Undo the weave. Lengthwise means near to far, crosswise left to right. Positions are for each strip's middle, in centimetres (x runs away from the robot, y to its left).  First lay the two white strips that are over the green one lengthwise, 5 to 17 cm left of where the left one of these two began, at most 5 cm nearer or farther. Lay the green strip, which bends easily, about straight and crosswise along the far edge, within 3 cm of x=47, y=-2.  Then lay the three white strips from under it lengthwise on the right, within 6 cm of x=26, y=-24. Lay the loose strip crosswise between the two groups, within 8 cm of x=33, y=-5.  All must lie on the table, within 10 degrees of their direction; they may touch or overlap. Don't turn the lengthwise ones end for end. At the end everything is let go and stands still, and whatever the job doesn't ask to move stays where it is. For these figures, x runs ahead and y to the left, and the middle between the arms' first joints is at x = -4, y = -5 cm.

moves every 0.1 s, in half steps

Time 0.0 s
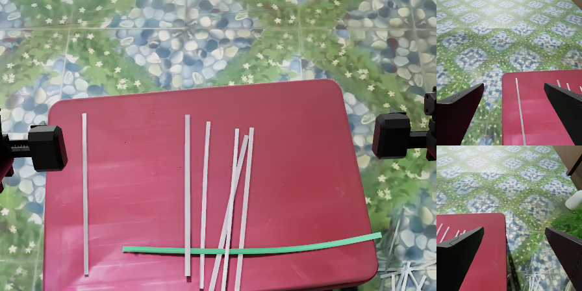C568 R578671333498564577600500503086 L423672327497564577600499505085

L510510500496500499460
L518518498492500500460
L542540495480500500460
L560556494469500500474
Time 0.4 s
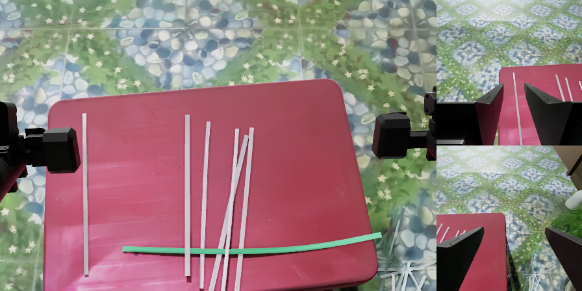C568 R578671333498564577600500503086 L429677326497571570600500504027

L580578492459502498500
L590586489455500499500
L596590490453500500500
L596590490455500499500
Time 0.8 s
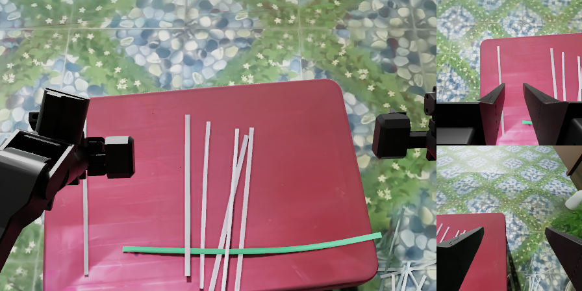C568 R578671333498564577600500503086 L447694324497589545600501504025

L596590490455502499500
L598590490453502498500
L596588488451500498500
L594588489453500498500
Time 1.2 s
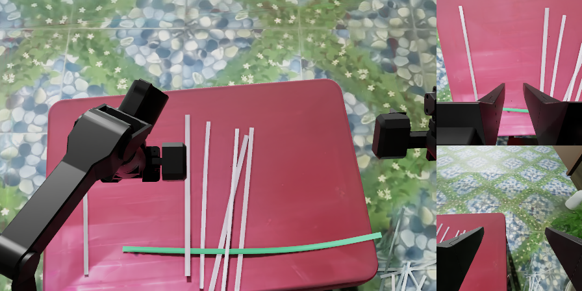C568 R578671333498564577600500503086 L464710322498598517600502503025

L578578492463500500500
L566570492471500500500
L556566496485500499500
L554570497
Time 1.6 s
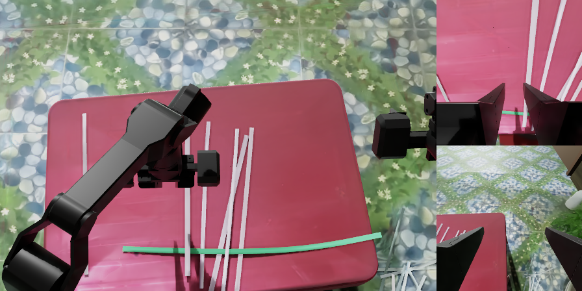C568 R578671333498564577600500503086 L479727320498600497600502503025

L538554496
L524536497
L508514500
L504504501
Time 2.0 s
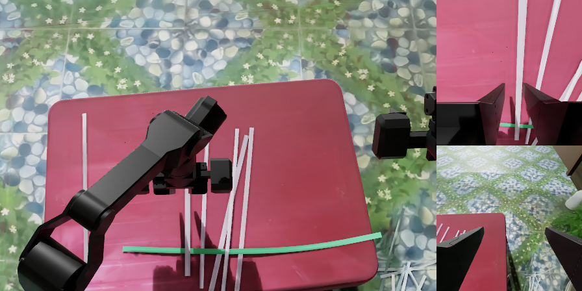C568 R578671333498564577600500503086 L483733320498600497600502503025

L500500500
hold
hold
hold
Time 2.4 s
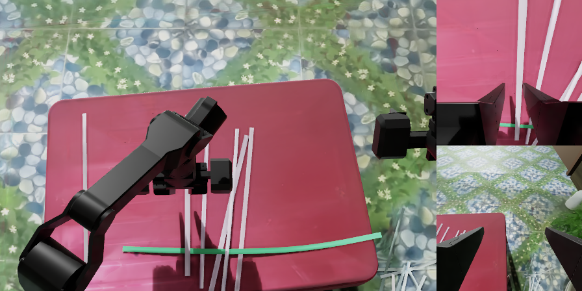C568 R578671333498564577600500503086 L483733320498600497600502503025

hold
L503500504
L504502507
L504502507
L504502507
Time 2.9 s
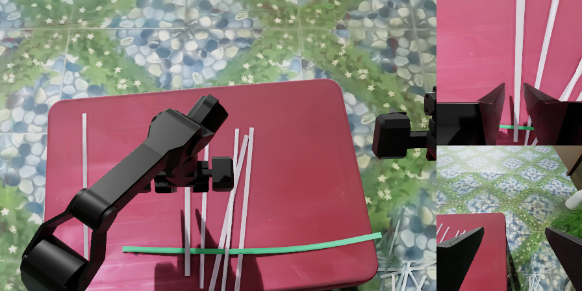C568 R578671333498564577600500503086 L484734321498600497600502503025

L504502507
L504502507
L504502509
L504504507
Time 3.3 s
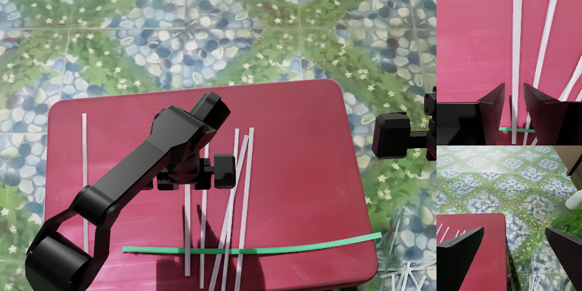C568 R578671333498564577600500503086 L485734322498600497600502503025

L504502507
L504504507
L506504507
L506502507500498500500
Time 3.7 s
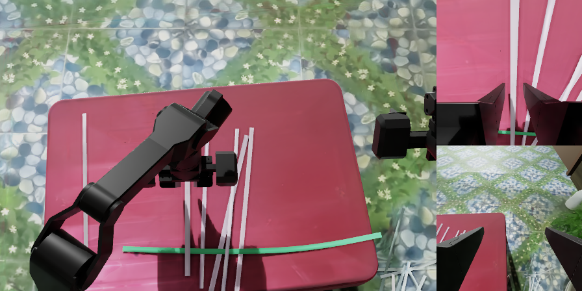C568 R578671333498564577600500503086 L485735324498600497600502503025

L501504506
L500508502
L500510500
L498510500
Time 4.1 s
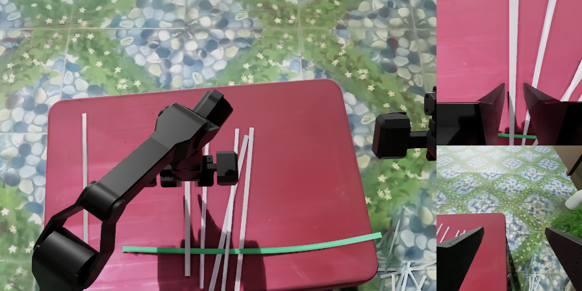C568 R578671333498564577600500503086 L486736324498600497600502503025

L498508500
L500508500
L500510498
L500510500
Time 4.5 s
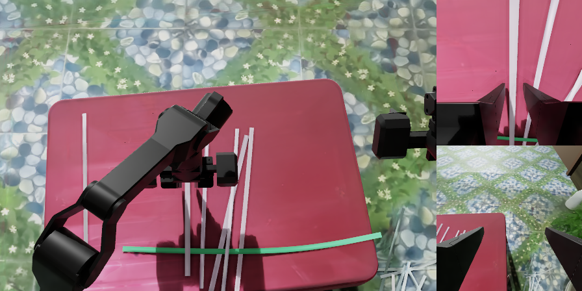C568 R578671333498564577600500503086 L486738324498600497600502503025

L500510500
L498508500
L500508498
L500510500
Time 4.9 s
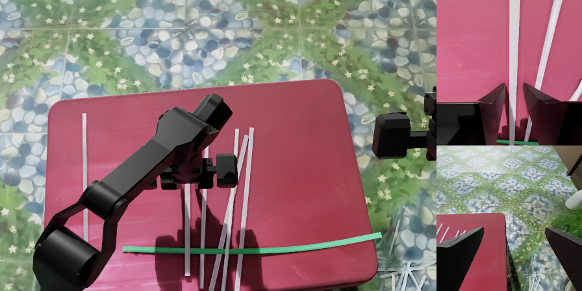C568 R578671333498564577600500503086 L486739324498600497600502503025

L498510500
L500500500
hold
hold
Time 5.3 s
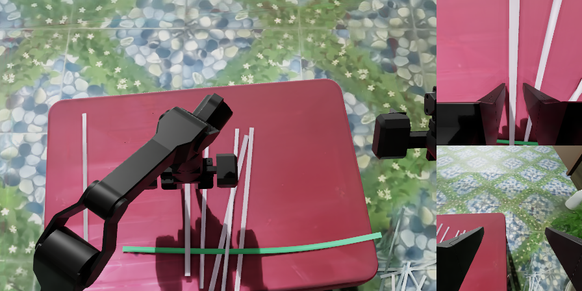C568 R578671333498564577600500503086 L486739324498600497600502503024

hold
L500502500500500500495
L498504500500500500495
L500504500500500500491
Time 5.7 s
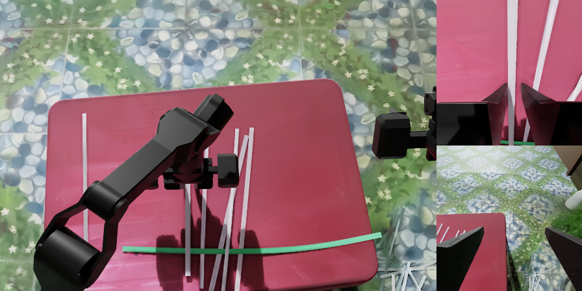C568 R578671333498564577600500503086 L486739324499600497600501503017

L498504500500500500495
L498504500500500500489
L496504499
L496502499
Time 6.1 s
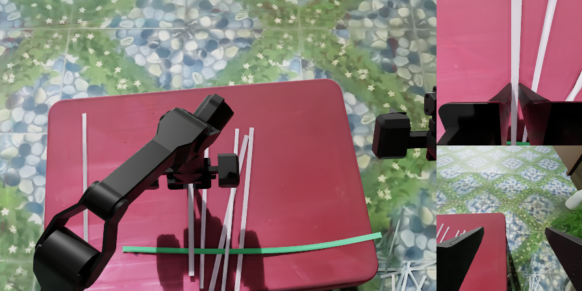C568 R578671333498564577600500503086 L487739324499600497600501503007

L496504499
L496492499
L496482499
L496470501
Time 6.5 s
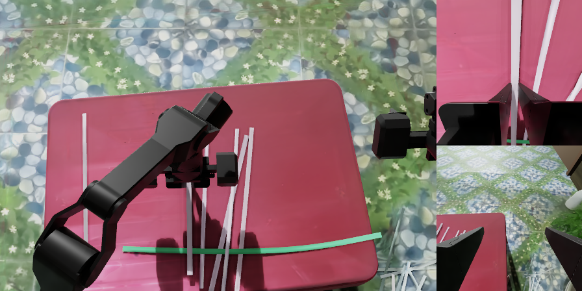C568 R578671333498564577600500503086 L486737324498600497600502503007

L500462500
L500474500
L500490500
hold
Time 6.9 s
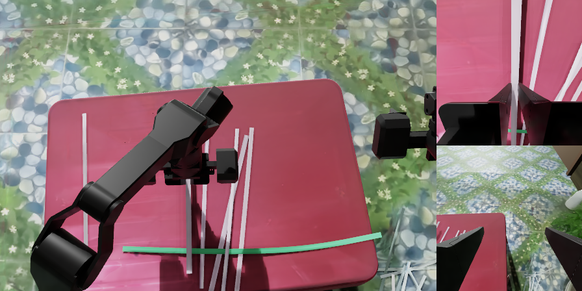C568 R578671333498564577600500503086 L486733324498600497600502503007

hold
L489498498
L479498496
L453498489
L430498486
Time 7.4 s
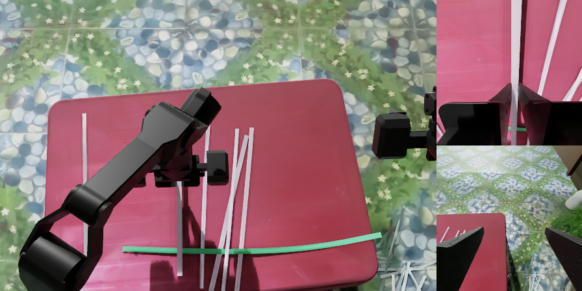C568 R578671333498564577600500503086 L479733323498600497600502504007

L402496482
L390496480
L383496477
L385496477
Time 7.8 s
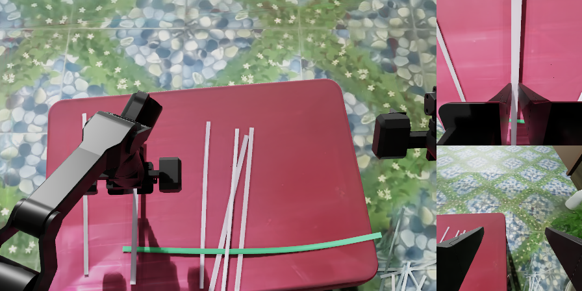C568 R578671333498564577600500503086 L458732319499600497600501504007

L410512482
L436530487
L470534494
L489528498
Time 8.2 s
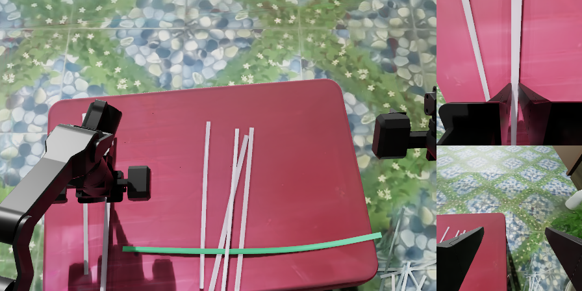C568 R578671333498564577600500503086 L446736317499600497600501504007

L502516500500500500513
L502508498498500500513
L500502498498500500509
hold
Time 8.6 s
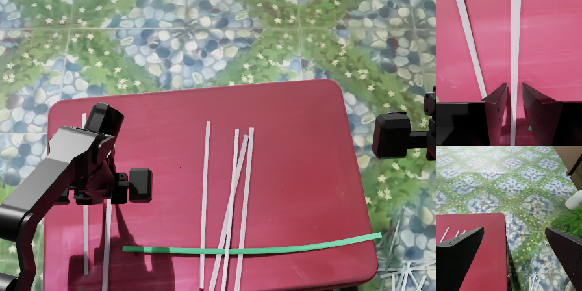C568 R578671333498564577600500503086 L447738316499600496600501504019

hold
hold
hold
L502486500
L504474499
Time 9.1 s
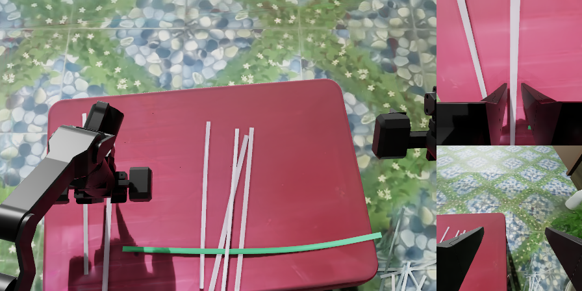C568 R578671333498564577600500503086 L447737317499600496600501503019

L537468492502502500500
L567470480500504500500
L602482471500506500500
L619496463500508502500
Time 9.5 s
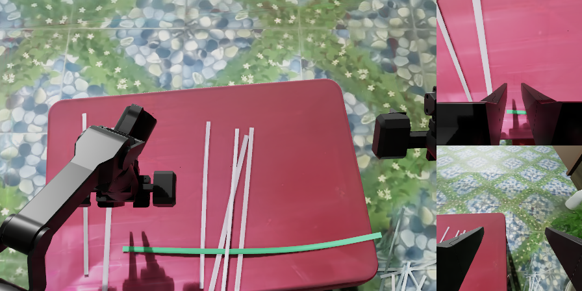C568 R578671333498564577600500503086 L461732312498600496600502500019

L629504461500508502500
L629506461500508500500
L627504463502508500500
L629504461500508500500
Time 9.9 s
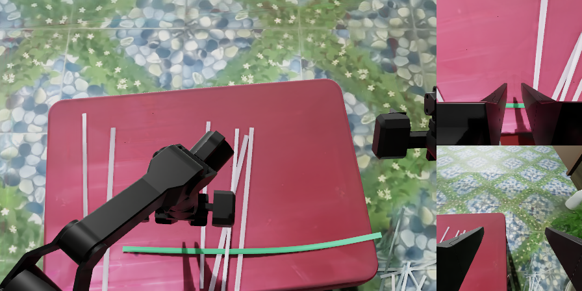C568 R578671333498564577600500503086 L487733305497600498600502494019

L613502466500506500500
L596504470500504500500
L564504483
L540502488500502500500
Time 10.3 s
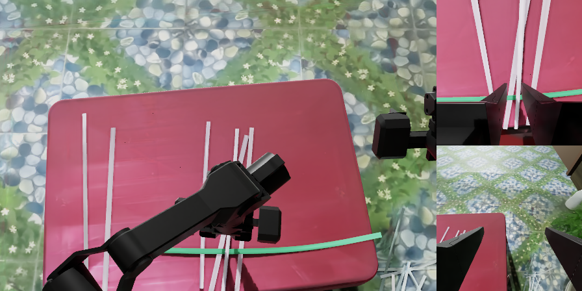C568 R578671333498564577600500503086 L504734300497600498600503491019

L516502497
L506500499
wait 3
L500504500
L500506500498498500500
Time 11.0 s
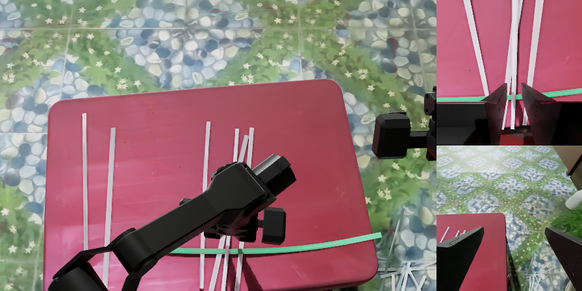C568 R578671333498564577600500503086 L505734299497600498600503491019

L500510500498496500500
L502508500498496498500
L500508498
L500510498
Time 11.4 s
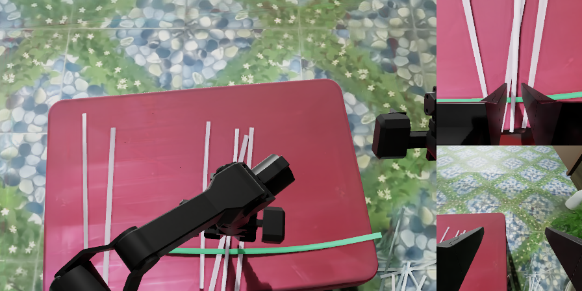C568 R578671333498564577600500503086 L505736300497600497600503493019

L500510500
L500510500
L500508500
L500508500
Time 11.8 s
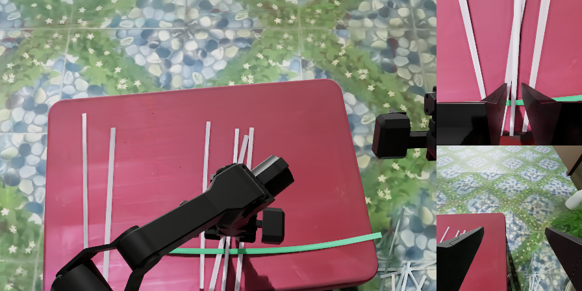C568 R578671333498564577600500503086 L506738300497600497600503493019

L500508500
L500510498
L500510498
L500508500
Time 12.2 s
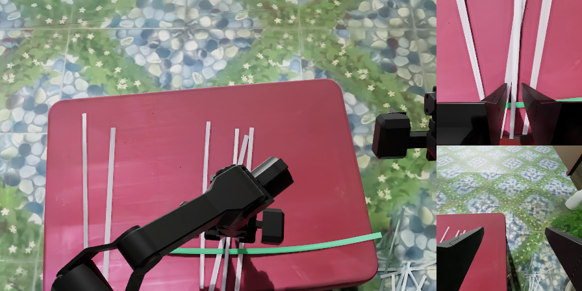C568 R578671333498564577600500503086 L506739300497600497600502493019

L500500500
hold
hold
hold
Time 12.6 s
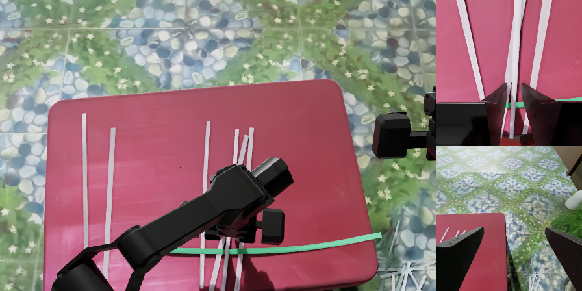C568 R578671333498564577600500503086 L506739300497600497600503493019

L500500500
L500498500
hold
hold
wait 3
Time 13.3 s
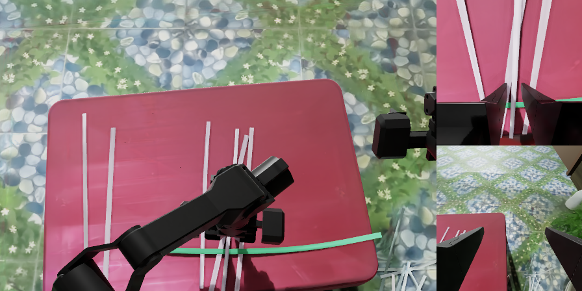C568 R578671333498564577600500503086 L506739300497600497600503493019

L500498500502500500486
L500500500502500500486
hold
hold
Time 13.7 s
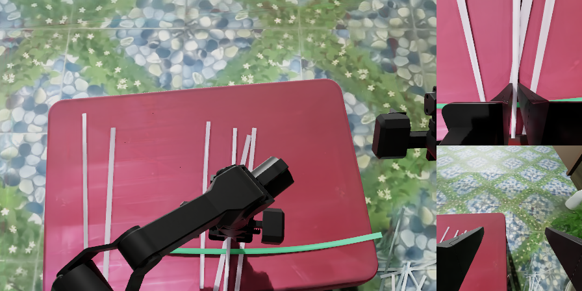C568 R578671333498564577600500503086 L506739300497600497600502493004

hold
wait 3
L500488500
L500478500
L500468502
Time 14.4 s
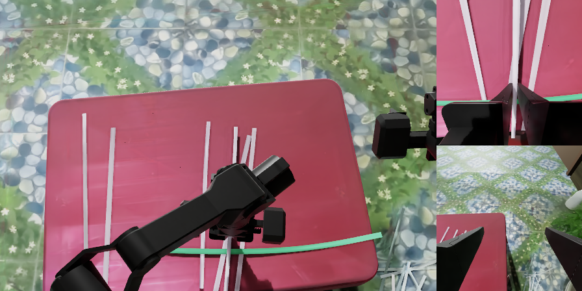C568 R578671333498564577600500503086 L506736300497600497600503493004

L500464502
L500474502
L502490500
hold
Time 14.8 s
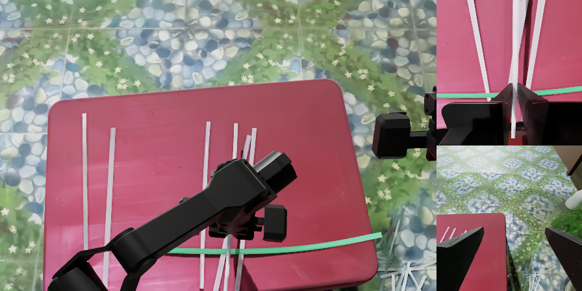C568 R578671333498564577600500503086 L506732300497600497600503493004

hold
L488500500
L476500501
L447500503500496498500
L425500503
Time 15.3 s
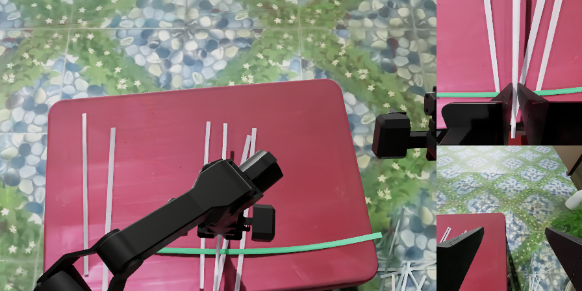C568 R578671333498564577600500503086 L501732299497600497600502494004

L398500503500494500500
L382500502500494500500
L374500504500492500500
L374500504500492500500
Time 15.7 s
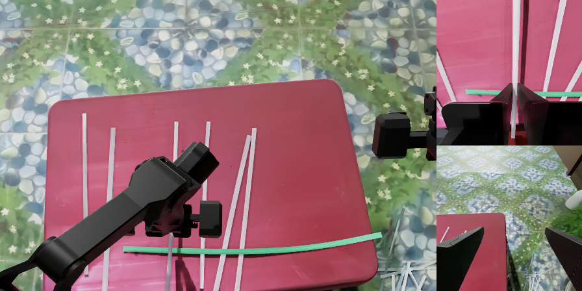C568 R578671333498564577600500503086 L475731300498600497600502499004

L376500503500494500500
L378500501500494500500
L404516502
L429530503500496500500
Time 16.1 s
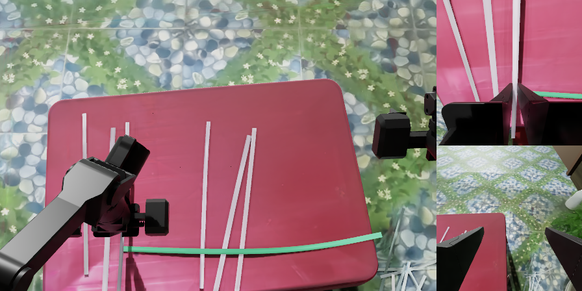C568 R578671333498564577600500503086 L454733300499600496600501502004

L464534501
L488530500
L500518500500500500516
L500508500500500500516
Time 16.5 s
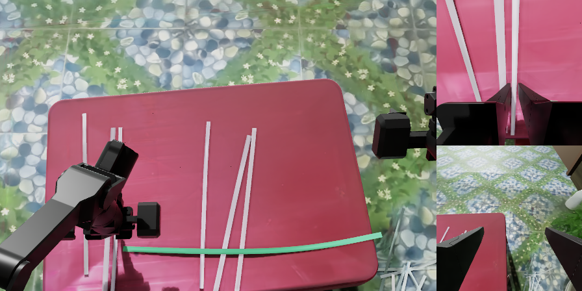C568 R578671333498564577600500503086 L451738300499600496600501503016

L500500500500500500509
hold
hold
hold
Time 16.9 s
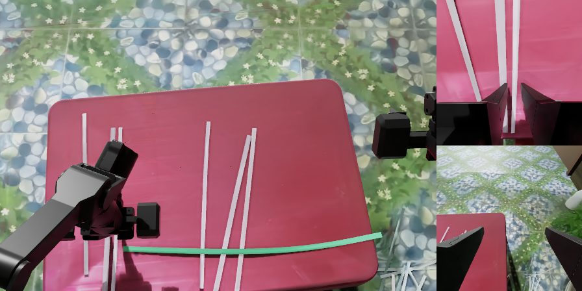C568 R578671333498564577600500503086 L451738300499600496600501503018

hold
R497508495497492496460 L502488502
R494516491494486493460 L502478500
R487536478487468484460 L513474495500508500509
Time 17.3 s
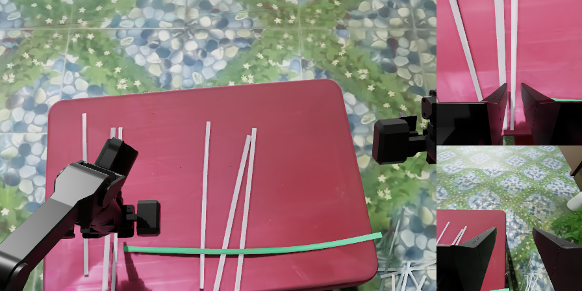C568 R578674332495566575599497510039 L452735300499600496600501503020

R481552469481454477478 L525476491500516500509
R477572460475438470500 L525484493500538500505
R474578454473430467500 L517492494500558500500
R474584452470428465500 L517498494500572500500
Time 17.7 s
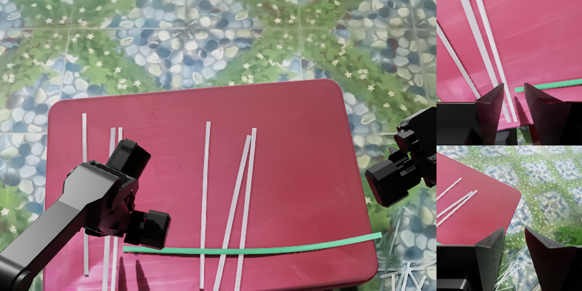C568 R573688324481580557584483552029 L456733299499600496596500473028

R473582450470428463500 L519498494500578500500
R476584452470428463500 L525500493500578500500
R476582452470428465500 L527502492500578498500
R478582452470428465500 L529504490500578500500
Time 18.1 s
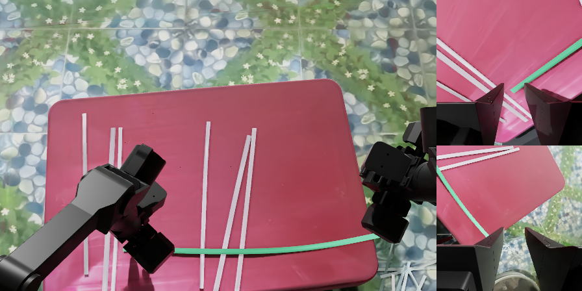C568 R568704314480594528543483589029 L461733297498600496569498427028

R478582452472430465500 L531504490500580500500
R481572457472432465500 L532504489500580500500
R484564462473432467500 L531504490500576500500
R488554470479448476500 L525504491500564500500
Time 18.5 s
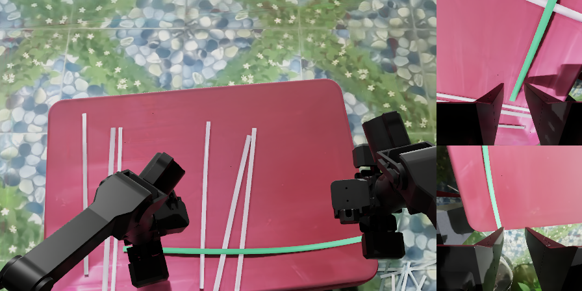C568 R564718305495600503495496600029 L467734295498600496521497402028

R488548474486464482500 L521502494500554500500
R486560472494484491500 L515502495500536500500
R483574469 L509502496500524500500
R487562476 L504502497500510500500
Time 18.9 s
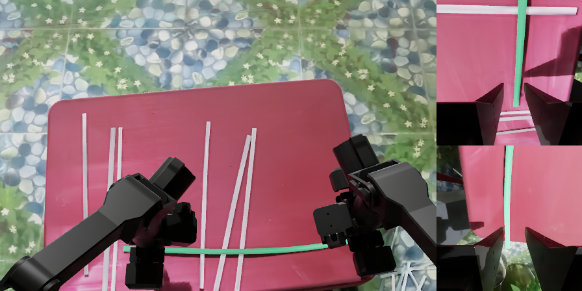C568 R561730299501600499483501599029 L470734294498600497498497400028

R493540485
R497518495
R499506496
hold
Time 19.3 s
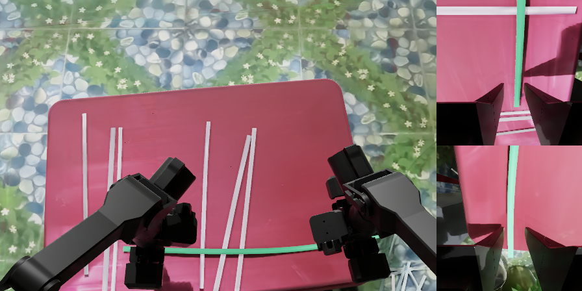C568 R561734298501600499483501599029 L470734294498600497497497400028

hold
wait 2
R502504498 L500502498
R501506496 L499502496
R501508494498502500500 L501504494
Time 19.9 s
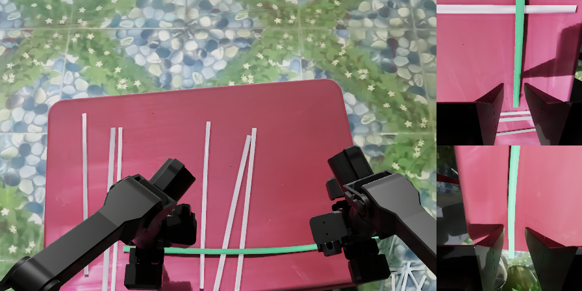C568 R561735297501600499484501599029 L469734294498600497498497400028

R501506494 L500504492
R501504494 L501502494
R499508496 L499502496
R500508500 L500504498
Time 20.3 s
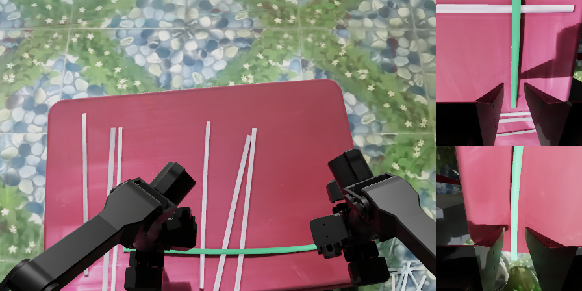C568 R561736296501600498484502599029 L469735293498600497498497400028

R500508500 L500506498
R500508500 L500506498
R500508500 L502506498
R500508500 L500504500
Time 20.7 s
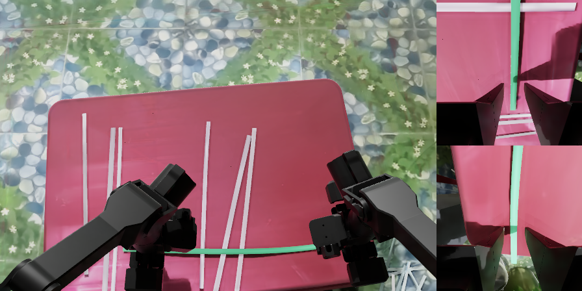C568 R561737297501600498484502599029 L469736292498600497497497400028

R500508498 L500506500
R500510498 L500506500
R500510500 L500506498
R500506500
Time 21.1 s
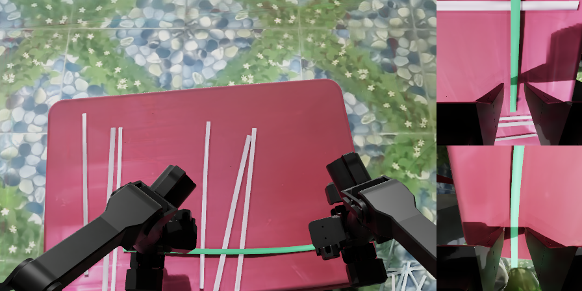C568 R561739296501600498484502599029 L469737292498600497497497400028

R500506500
R500508500
R500500500
R500500500
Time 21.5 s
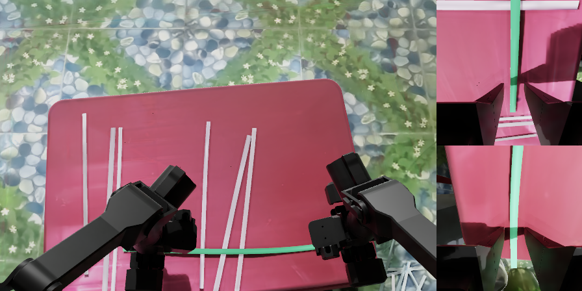C568 R561739297500600499484501599028 L469737292498600497498497400028

R500500500
hold
R500500500500500500491
R500502500500500500491
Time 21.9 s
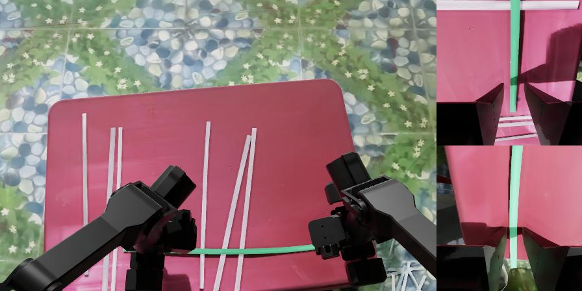C568 R561739297500600499484501599021 L469737292498600497498497400028

R500502500500500500492
hold
R500502500500500500490
R500502500500500500494
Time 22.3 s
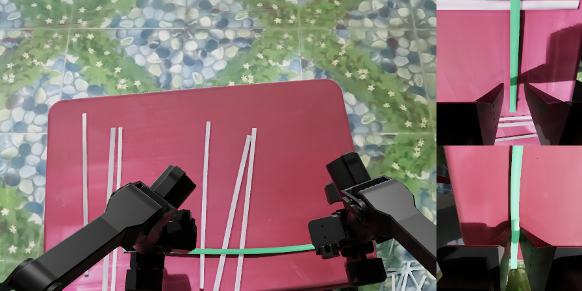C568 R561739297500600499484501599008 L469737292498600497498497400028

hold
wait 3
L500502500
L500506500
L500510500
